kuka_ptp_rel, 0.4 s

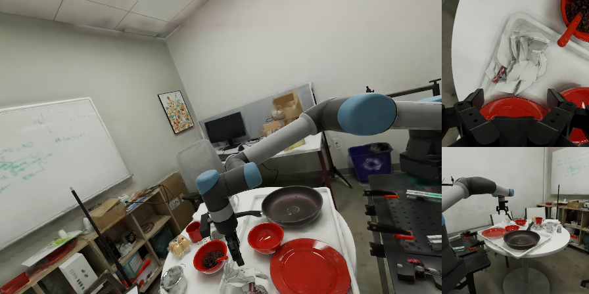R joints -179 -22 32 -99 -90 1, 878 145 171, -1 0 -100, 0 -100 0, 85. Camera 795 666 650, 2 -98 -21, -93 6 -35

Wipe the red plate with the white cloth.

END
